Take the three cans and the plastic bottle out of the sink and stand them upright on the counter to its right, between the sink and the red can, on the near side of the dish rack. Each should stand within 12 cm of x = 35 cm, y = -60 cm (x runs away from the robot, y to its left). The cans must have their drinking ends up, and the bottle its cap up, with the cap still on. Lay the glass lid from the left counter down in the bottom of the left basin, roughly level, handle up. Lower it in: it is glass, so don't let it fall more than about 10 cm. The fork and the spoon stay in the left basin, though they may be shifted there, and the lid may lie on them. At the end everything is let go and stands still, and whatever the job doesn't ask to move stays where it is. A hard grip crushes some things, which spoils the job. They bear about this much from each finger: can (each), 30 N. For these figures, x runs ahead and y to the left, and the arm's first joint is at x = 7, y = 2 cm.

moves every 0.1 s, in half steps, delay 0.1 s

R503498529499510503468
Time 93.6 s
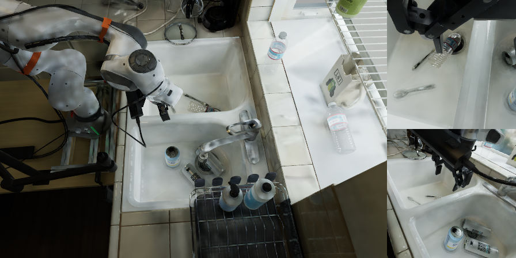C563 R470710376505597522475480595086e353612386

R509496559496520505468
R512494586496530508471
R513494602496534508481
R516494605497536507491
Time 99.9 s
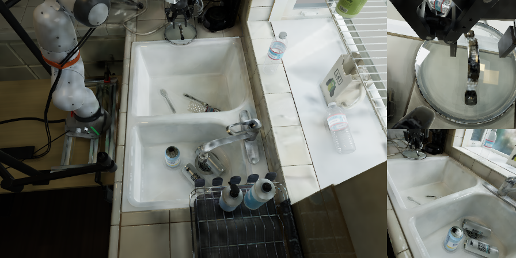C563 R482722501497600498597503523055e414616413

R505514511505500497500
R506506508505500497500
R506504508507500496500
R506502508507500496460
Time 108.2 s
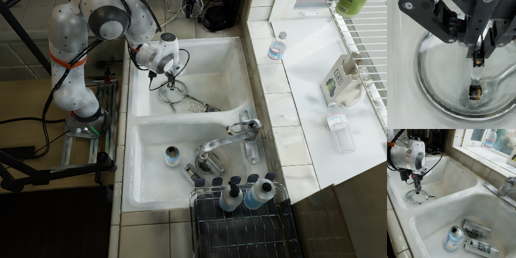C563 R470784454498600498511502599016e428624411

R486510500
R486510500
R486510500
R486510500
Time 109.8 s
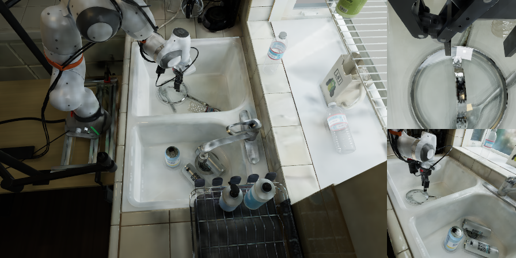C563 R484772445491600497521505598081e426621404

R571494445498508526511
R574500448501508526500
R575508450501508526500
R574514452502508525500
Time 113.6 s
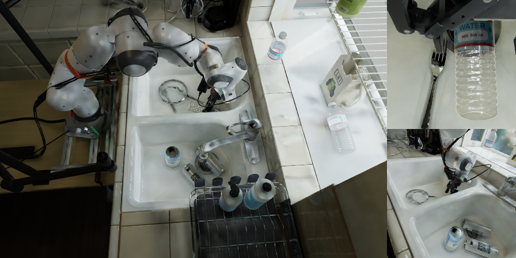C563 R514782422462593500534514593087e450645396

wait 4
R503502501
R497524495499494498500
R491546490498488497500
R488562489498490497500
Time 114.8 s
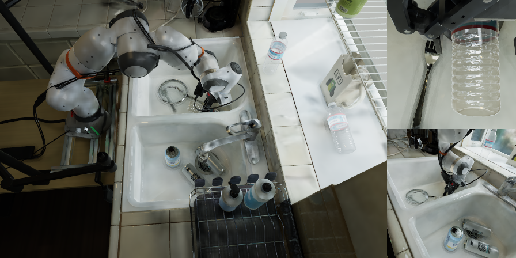C563 R510791421462592499532514594087e451647396

R513532494498494497500
R516522494498494497500
R518518495498494497500
R518518495498494497460
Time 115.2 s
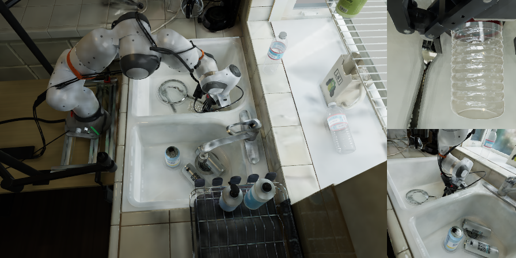C563 R509792421462592499532514594087e452648396

R518518495498494497460
R517518496499494496460
R513514498501496497460
R507510500499498498460
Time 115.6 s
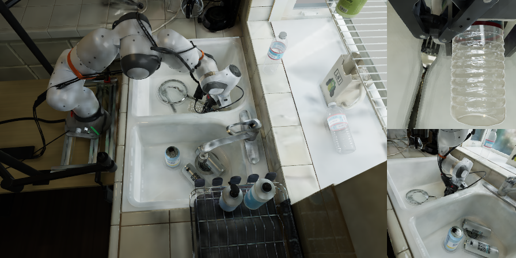C563 R511794420463593498530514594060e452649396

R504508499500498500460
R501508502500498500460
R500508500500500500460
R497464499
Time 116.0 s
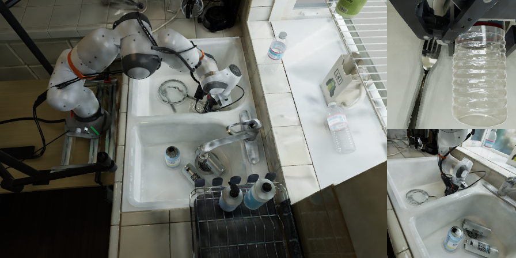C563 R512794420464593497529514595059e452648397

R496420498502498499490
R489376491504496495490
R477340484504492492490
R464362486504494495490
R449350479507494496490
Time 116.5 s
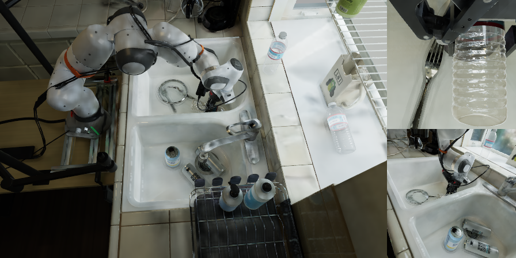C563 R516778419470595497525511596059e446639396

R441346473509492496490
R438332462512490497490
R443366469511494498490
R440360465509494496490
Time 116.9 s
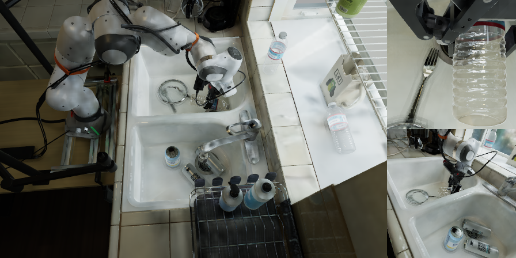C563 R514761415474597499521507597059e436628395

R440358461511492495490
R438344455512490492490
R442376464508492494490
R442374453508492494490
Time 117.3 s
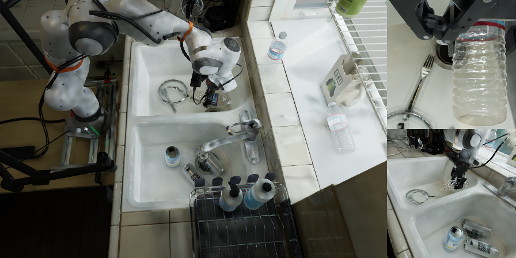C563 R512741407481598502516501599059e422618393

R440374444508492494490
R445406455508494497490
R451436470506498498490
R454468490
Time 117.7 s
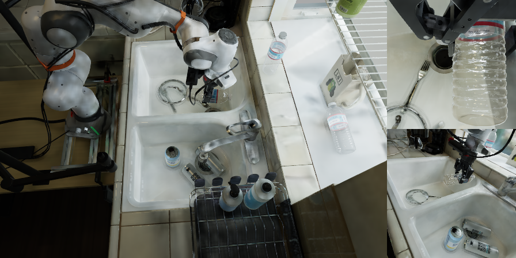C563 R511729401484599503513499599059e413613393

R456488503
R460494505503502505490
R465492505503502505490
R471488503
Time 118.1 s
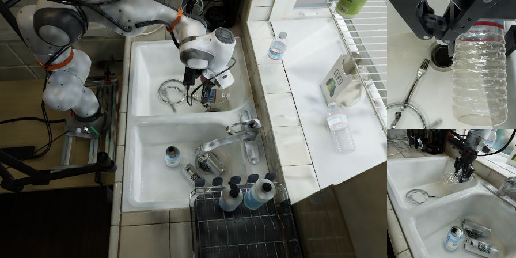C563 R508729401483598504513498599059e410612393

R480486499
R487490499
R496496501
hold
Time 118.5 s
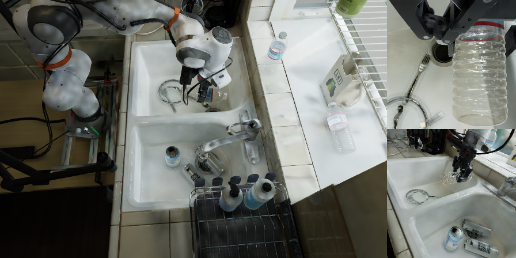C563 R505727401483598505513497599059e407611394

R503504501
R504504499
R504504499
R506504501
R506504501
R506504501
R506504501
R506502501
R506502501
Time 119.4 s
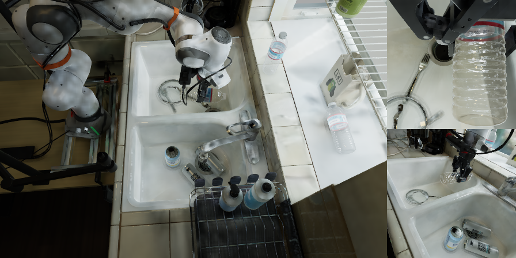C563 R504727401482598505513497599059e407611394

R506500501
R507498500
R507498500
R506498501
hold
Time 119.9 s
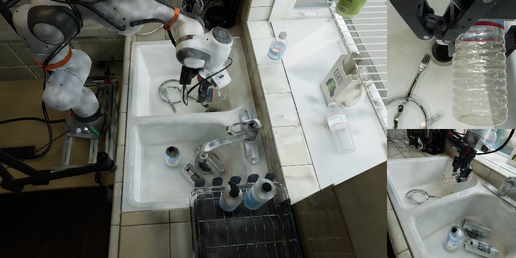C563 R505727401483598505513497599059e408611393

hold
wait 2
R493470468502498496490
R491440436504496492490
R485410402507494488490
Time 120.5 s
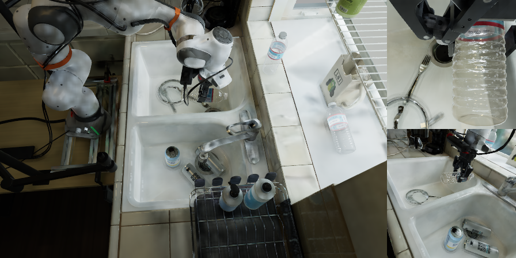C563 R506726399483598506512496599059e406611393

R476388379510494486490
R470380370510494483490
R467382373510494483490
R467390375509494482490
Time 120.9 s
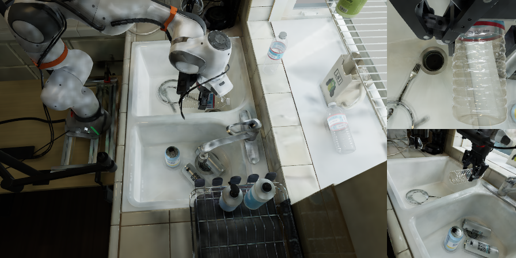C563 R504708377491599510509491599059e397608392

R468396377509494482490
R469400376509494482490
R471402375509494482490
R474406373509494482490
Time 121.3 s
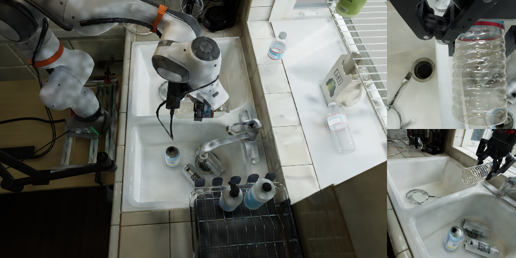C563 R501694357500599513505487599059e391607391

R476408371508496480490
R481424385507496481490
R483438400508496483490
R488450414507496486490
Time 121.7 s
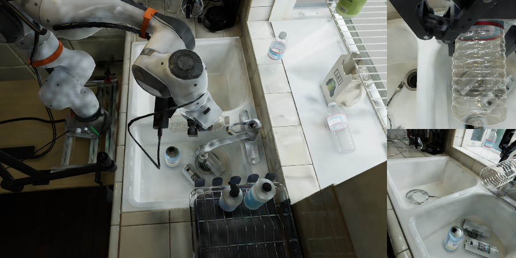C563 R498682339509598516503483599059e389607389

R493462415505496487490
R498472412505496487490
R502478407505496487490
R504488403505496487490
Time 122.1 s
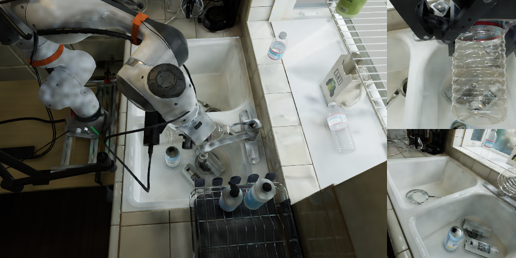C563 R497678326516597518500482598059e390608386

R507494399505498487490
R508498398505498487490
R510500397504498485490
R509502395504498485490
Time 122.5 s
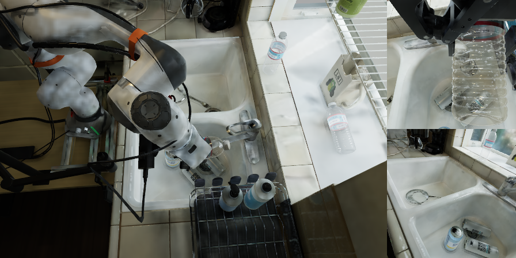C563 R497677314522596520498480598059e394609382

R509504395503498483490
R506506395502498482490
R503510394501498480490
R502510392500498478490
